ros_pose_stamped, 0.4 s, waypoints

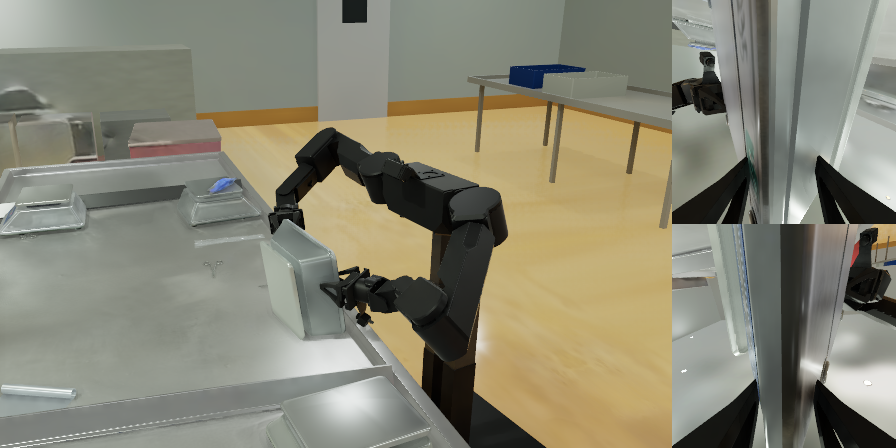R 392 -270 211, 42 90 -4, -90 43 12, 40. L 391 -17 163, 43 -90 -4, 89 43 -18, 50. Base. Camera 1077 1249 843, -46 -82 -34, -87 49 0
right_pose: {position: {x: 0.3920, y: -0.2703, z: 0.2111}, orientation: {x: -0.349, y: 0.633, z: 0.406, w: 0.560}}
right_gripper: {position: 0.0403}
left_pose: {position: {x: 0.3907, y: -0.0172, z: 0.1626}, orientation: {x: 0.330, y: 0.643, z: -0.420, w: 0.549}}
left_gripper: {position: 0.0504}
base: {forward: 0.0000, left: 0.0000, turn_left: 0.000}

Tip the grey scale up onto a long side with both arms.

right_pose: {position: {x: 0.3753, y: -0.2659, z: 0.2097}, orientation: {x: -0.361, y: 0.625, z: 0.402, w: 0.564}}
right_gripper: {position: 0.0292}
left_pose: {position: {x: 0.3912, y: -0.0143, z: 0.1579}, orientation: {x: 0.339, y: 0.628, z: -0.400, w: 0.575}}
left_gripper: {position: 0.0500}
